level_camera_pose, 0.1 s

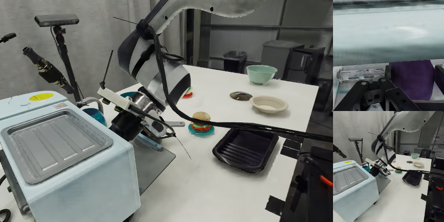R -199 340 373, -67 49 -56, -64 1 77, 60. Camera 435, -1 46 89, 100 3 0
R450585343433549444436501577060

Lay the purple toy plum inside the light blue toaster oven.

R447585345431547445438501578088
